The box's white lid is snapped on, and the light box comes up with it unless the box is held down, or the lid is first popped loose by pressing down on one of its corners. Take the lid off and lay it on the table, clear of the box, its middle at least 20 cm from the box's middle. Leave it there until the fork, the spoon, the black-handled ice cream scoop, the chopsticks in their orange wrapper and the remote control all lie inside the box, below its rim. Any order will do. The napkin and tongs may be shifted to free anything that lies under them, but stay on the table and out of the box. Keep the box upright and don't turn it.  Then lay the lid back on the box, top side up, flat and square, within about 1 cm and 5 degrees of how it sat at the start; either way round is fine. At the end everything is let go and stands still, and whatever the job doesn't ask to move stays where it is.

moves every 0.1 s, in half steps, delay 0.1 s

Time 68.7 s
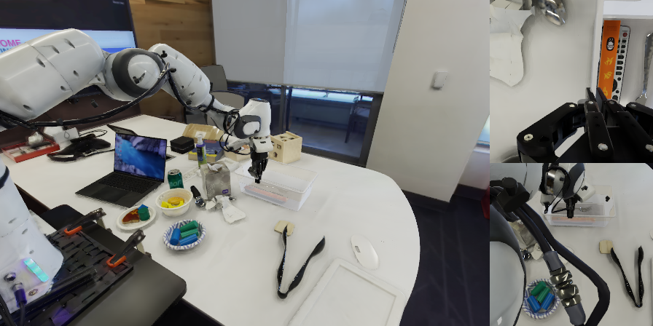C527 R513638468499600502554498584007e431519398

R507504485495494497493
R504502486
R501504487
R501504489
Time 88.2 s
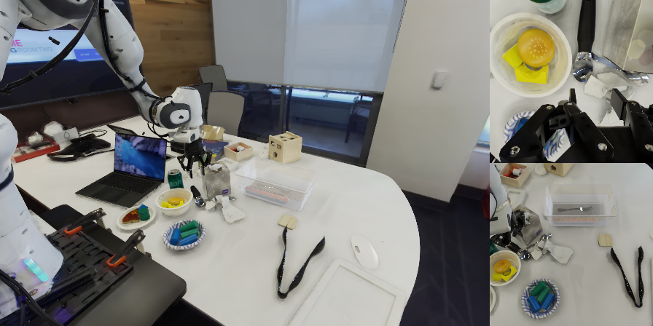C527 R450626462498600500588502547046e400480397

R508594502518510542466
R512604503518510546476
R507596508517508543474
R504586515517506539483
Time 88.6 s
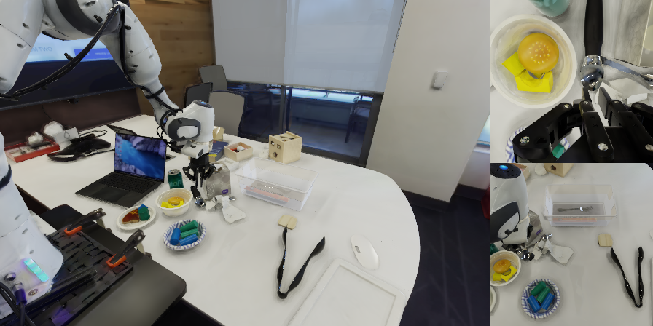C527 R451638459481598506590514542012e411486397

R501574522514502526492
R495564524512500517500
R493560525508498510500
R491558524507496508500
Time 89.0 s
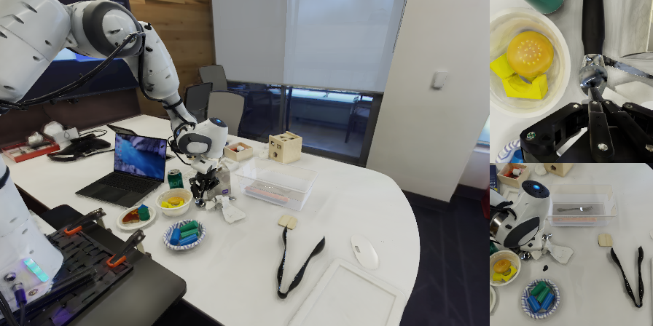C527 R452649459471595511589523540000e421495397

R494550522506498505500
R499544517506498505500
R502538514507498503500
R503532512507498503500
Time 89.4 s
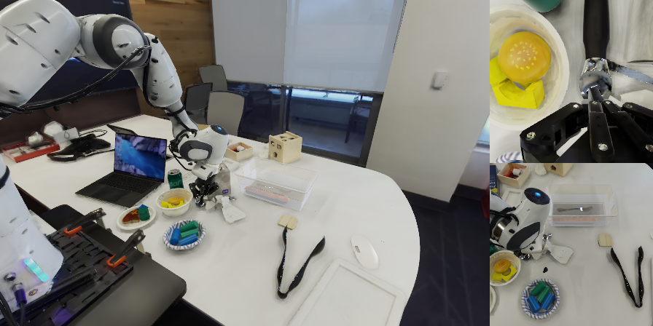C527 R450655460469595510588524540000e422501399

R501528512507498503500
R501526512507500503500
R502522510508500502500
R502520510508500502500
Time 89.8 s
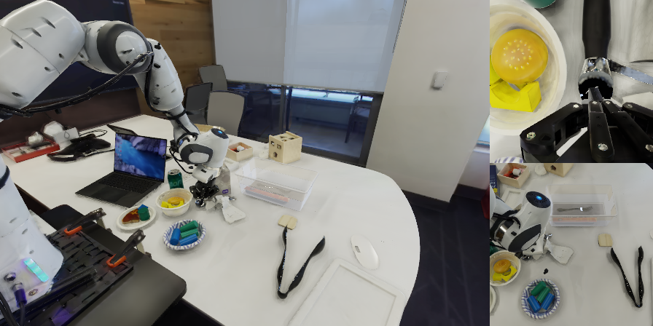C527 R450658459469594510588525540000e423503399

R502522510508498502500
R500524509508498502500
R500524509508498502500
R500524509506500501500
